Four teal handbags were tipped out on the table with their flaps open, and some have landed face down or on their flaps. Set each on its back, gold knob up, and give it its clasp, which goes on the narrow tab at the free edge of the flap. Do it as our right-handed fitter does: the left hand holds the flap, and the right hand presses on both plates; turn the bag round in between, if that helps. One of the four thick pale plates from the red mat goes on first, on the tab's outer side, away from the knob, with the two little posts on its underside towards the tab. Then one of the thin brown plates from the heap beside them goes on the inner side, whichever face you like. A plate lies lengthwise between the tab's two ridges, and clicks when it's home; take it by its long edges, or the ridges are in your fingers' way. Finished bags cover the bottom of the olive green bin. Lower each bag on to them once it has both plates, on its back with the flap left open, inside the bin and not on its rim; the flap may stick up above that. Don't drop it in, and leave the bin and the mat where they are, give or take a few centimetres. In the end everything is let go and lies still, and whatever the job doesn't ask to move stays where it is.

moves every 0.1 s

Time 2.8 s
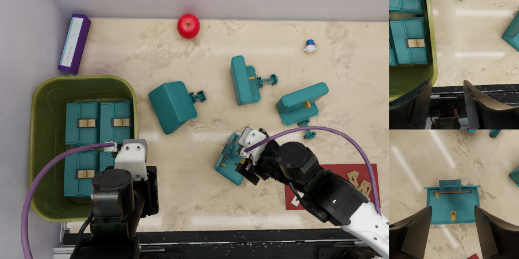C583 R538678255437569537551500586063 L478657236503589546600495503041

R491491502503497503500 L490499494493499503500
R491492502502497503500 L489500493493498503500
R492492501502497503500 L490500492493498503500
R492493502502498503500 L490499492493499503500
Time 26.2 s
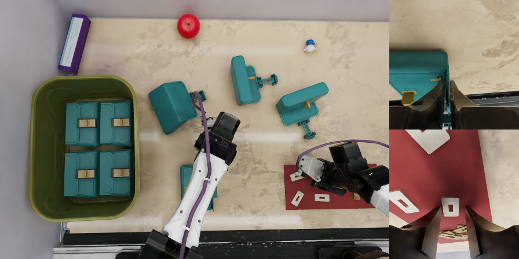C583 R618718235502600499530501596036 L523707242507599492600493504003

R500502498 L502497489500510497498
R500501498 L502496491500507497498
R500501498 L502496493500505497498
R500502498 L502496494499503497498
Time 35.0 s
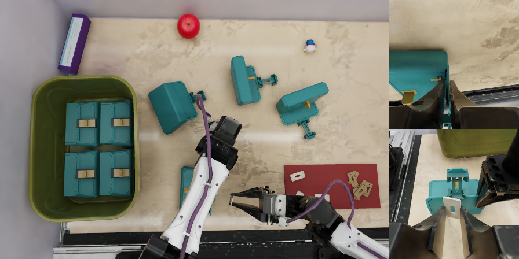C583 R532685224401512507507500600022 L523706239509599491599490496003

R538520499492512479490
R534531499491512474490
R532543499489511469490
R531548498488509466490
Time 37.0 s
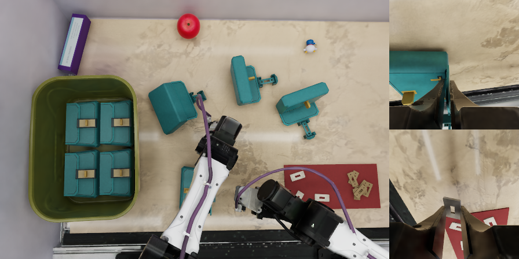C583 R564706221478597505516499599022 L523706239509599491599490496003

R529523492495491474490
R525521493496493480490
R520518495498495486490
R515517496498496489490
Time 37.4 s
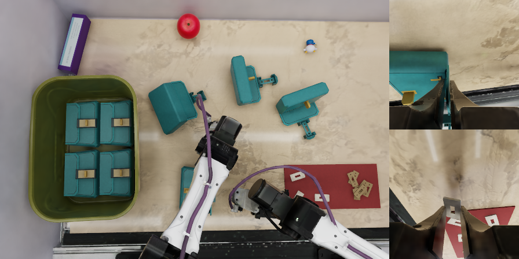C583 R568711220494600501510500599022 L523706239509599491599490496003

R513518496498496490490
R512520496498496491490
R511521496498497492490
R511520495498497493490
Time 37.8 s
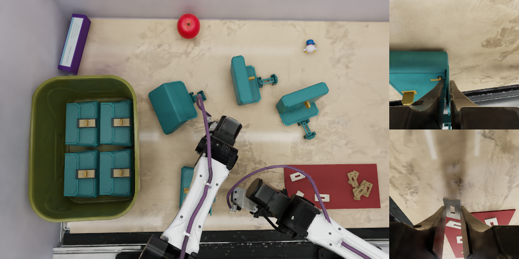C583 R568714220496600501509499600022 L523706239509599491599490496003

R512520494497497493490
R514520493497497492490
R514518493497497492514
R515517492497498492511
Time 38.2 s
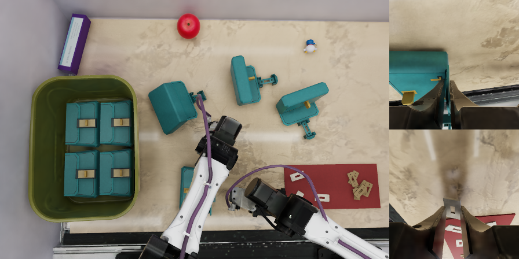C583 R568715221495600501509499600027 L523706239509599491599490496003

R515515492497498492510
R515514492497498492500
R515514492497498492500
R515514492497498492500
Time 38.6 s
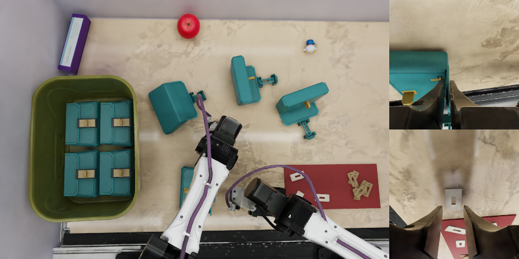C583 R568717220497600501509499600033 L523706239509599491599490496003

R514512492497498493500
R510507495498498495500
R505502498499499497500
R503500499
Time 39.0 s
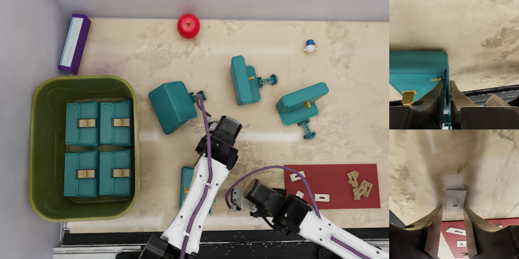C583 R571719219501600499507500600032 L523706239509599491599490496003

R503500498
R502500499
hold
hold
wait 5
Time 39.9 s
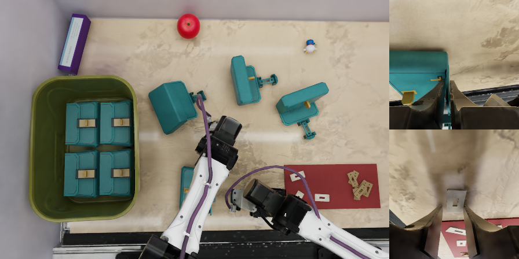C583 R571719219502600499507501600032 L523706239509599491599490496003

hold
R499499501500502500500
R496499502500503500500
R494498503500504501500
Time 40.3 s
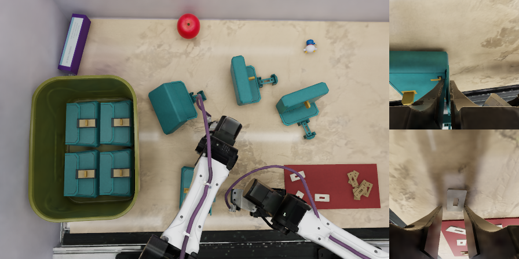C583 R571719219503600499507501600032 L523706239509599491599490496003

R492498504500505501500
R491499505501505502500
R490500505501505503500
R490501505502505503500
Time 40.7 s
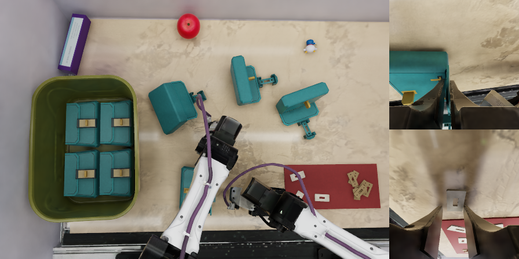C583 R571719219505600498510502600032 L523706239509599491599490496003

R490502505502504503500
R491502505502503503500
R491501505502503504500
R491501505502502504500
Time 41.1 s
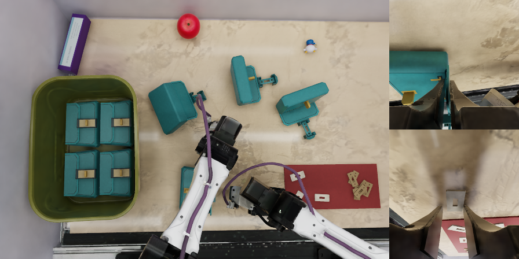C583 R571719219506600497511502599032 L523706239509599491599490496003

R491502505502502504500
R491501505502502504500
R491501505502502504500
R491501505502501504500
R491501504502501504500
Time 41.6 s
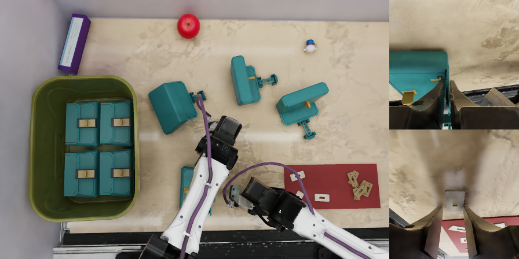C583 R571719219506600498513502599032 L523706239509599491599490496003

R492501504502500504500
R492501504502500504500
R492501504502499504500
R492501504502499504500
R492501504501499504500
R493501504501499504500
R492501504501499504500
R492501504501499504500
R493501504501499504500
R493501504501499504500
R492497504501499504500
R492492504501500504500
R491485505501500504500
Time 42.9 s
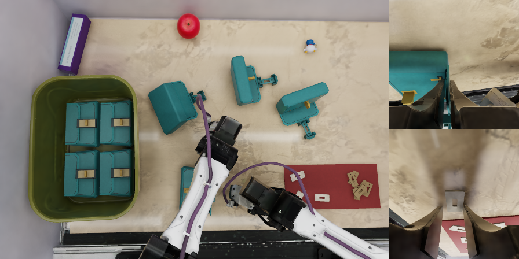C583 R570719219505600498514501599032 L523706239509599491599490496003

R490479505501500504500
R494479503
R505483497
R511486493498500496500
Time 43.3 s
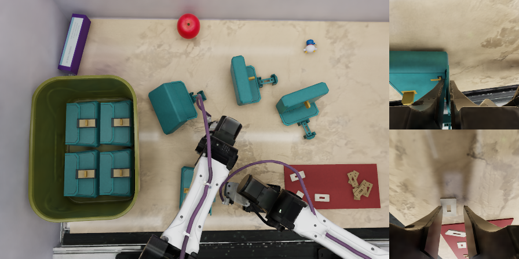C583 R565717222498600501514499599032 L523706239509599491599490496003

R513487492498500495500
R513488492498500495500
R513488493498500495500
R513488493498500495500
R511488494498500496500
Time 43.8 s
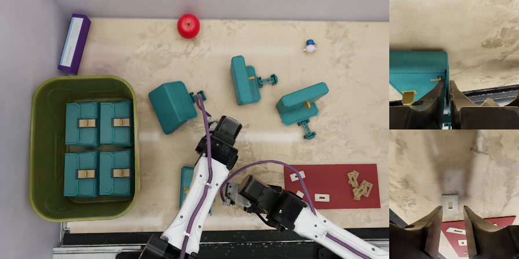C583 R566717221500600500514500599032 L523706239509599491599490496003

R508489496499500497500
R506493497
R505498498
R504502498
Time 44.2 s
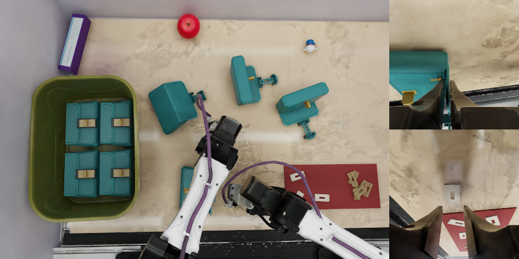C583 R568713220502600499514501599032 L523706239509599491599490496003

R502503500
R501503500
R500503500
R500503500
R500502500
R500502500
R500502500
R500502500
R500502500
R500502500
R500506500
R500509501
R500512500
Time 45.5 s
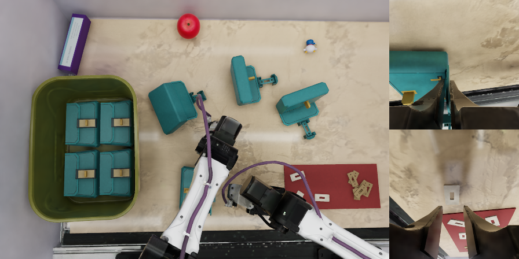C583 R567714221501600500514500599032 L523706239509599491599490496003

R502514499
R504515497
R504514497
R503513498
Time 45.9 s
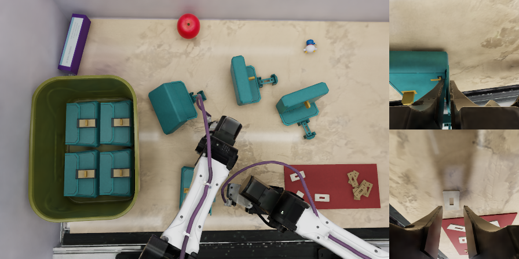C583 R567716221501600500514500599032 L523706239509599491599490496003

R503512498
R504512498
R504511497
R504509497
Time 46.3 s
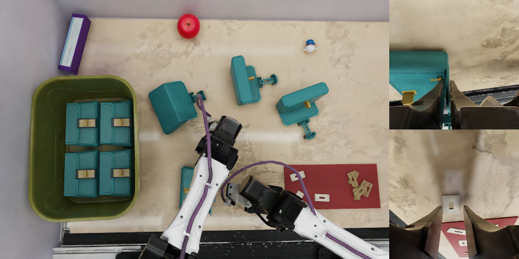C583 R567717221501600500514500599032 L523706239509599491599490496003

R504508497
R505507497
R505507497
R504506497
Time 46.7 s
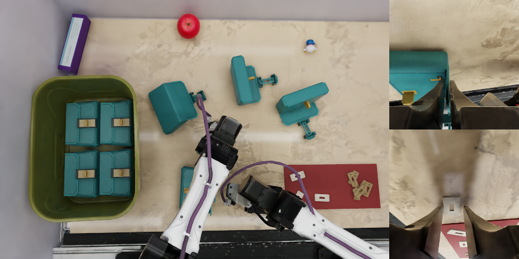C583 R567719221502600499514500599032 L523706239509599491599490496003

R503504498
R501501499
R501501499
R501501499
R501501499
R501501499
hold
R501501499
R501501499
R501501499
R501502499
R501501499500500500468
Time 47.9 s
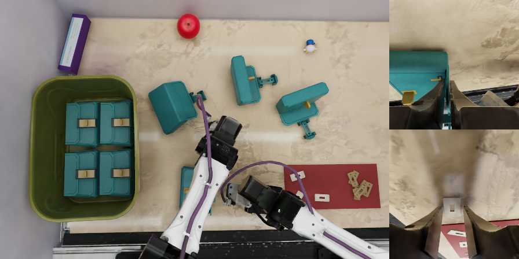C583 R567719221502600500514500599027 L523706239509599491599490496003

R501501500500500500468
R501501498499500500479
R501501498499500500479
R501501498499500500479
R501501498
R501501498
R501495498
R501488498
R500477498499500501490
R499465498499501503490
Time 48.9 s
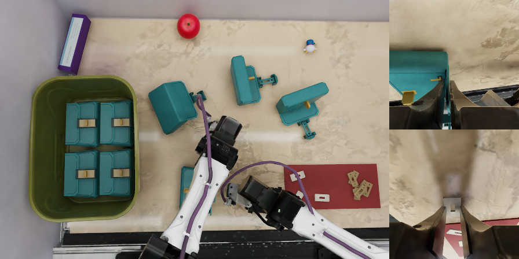C583 R568719220504600499514500599022 L523706239509599491599490496003

R493458500501504511490
R484452506505507520490
R478455509507509527490
R478464509507510529490
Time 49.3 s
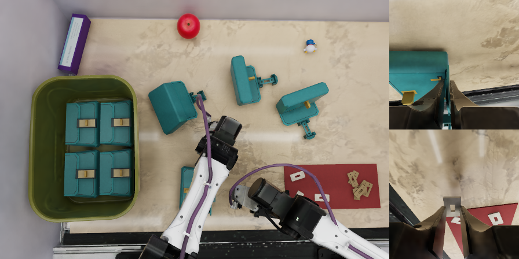C583 R567710220493600500517501599022 L523706239509599491599490496003

R478473508506509530490
R475477509506508530490
R471475512507508532490
R467471514509507534490
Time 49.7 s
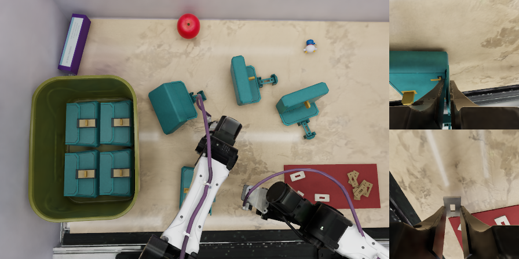C583 R565707219469595505526504597022 L523706239509599491599490496003

R466469515509506535490
R465467516510505536490
R465466517510504536490
R464464517511503537490
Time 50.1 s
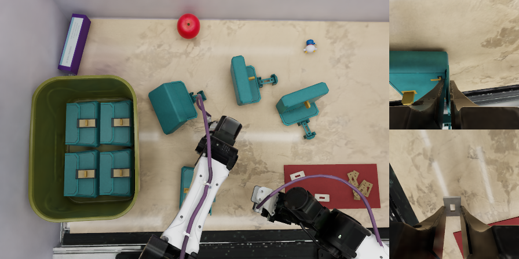C583 R561705219447584511530506595022 L523706239509599491599490496003

R463462517511501537490
R463459518512500538490
R463455518513499538490
R463453518515498538490
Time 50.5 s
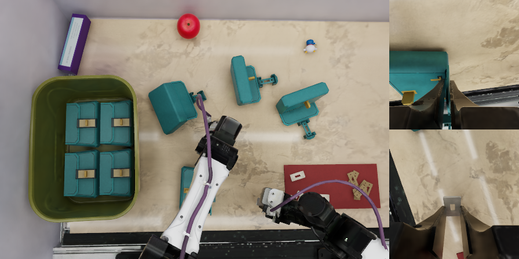C583 R556703219428567515529510595022 L523706239509599491599490496003

R464450518516496538490
R464447518517495538490
R464446518518494538490
R464447517518492537490
